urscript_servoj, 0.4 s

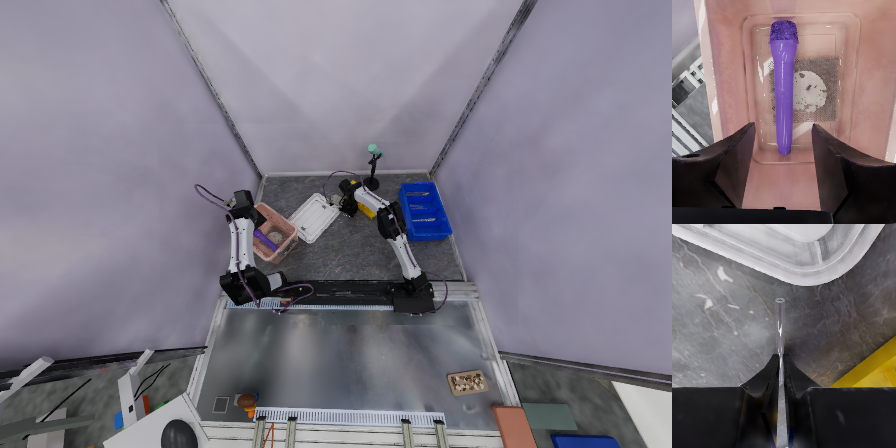R joints 32 143 124 -61 -7 -42, 419 -34 15, 6 21 -98, 97 -24 1, 5. L joints 17 70 67 -57 -19 -28, 247 423 199, 35 45 -82, 78 -63 -1, 50. Camera -164 12 955, 49 4 -87, 1 -100 -4
servoj([0.5670, 2.5021, 2.1682, -1.0693, -0.1269, -0.7395]) # right
rq_move(241) # right
servoj([0.2976, 1.2221, 1.1696, -0.9992, -0.3365, -0.4974]) # left
rq_move(105) # left

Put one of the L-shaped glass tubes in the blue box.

servoj([0.5682, 2.5084, 2.2087, -1.1273, -0.1330, -0.7538]) # right
rq_move(255) # right
rq_move(106) # left
